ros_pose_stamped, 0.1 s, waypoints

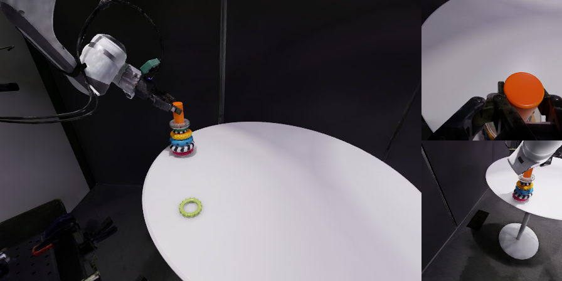R 636 160 195, 61 -54 -58, -66 -75 1, 40. Camera 252 -417 428, 60 64 -48, 72 -69 -2
pose: {position: {x: 0.6360, y: 0.1598, z: 0.1945}, orientation: {x: 0.832, y: -0.312, z: 0.429, w: 0.164}}
gripper: {position: 0.0396}

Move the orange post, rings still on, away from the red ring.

pose: {position: {x: 0.6349, y: 0.1580, z: 0.2076}, orientation: {x: 0.830, y: -0.314, z: 0.431, w: 0.164}}
gripper: {position: 0.0000}
